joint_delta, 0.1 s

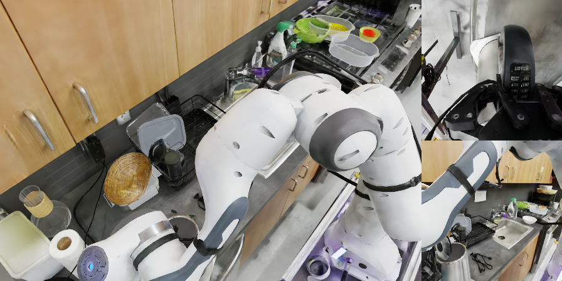R joints 33 33 24 -105 -31 113 158, 370 426 198, 4 -38 -92, 100 10 1, 41. Camera 86 558 1052, 42 -50 -76, -76 -64 0

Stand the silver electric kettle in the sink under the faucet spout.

R506478498512519460476469
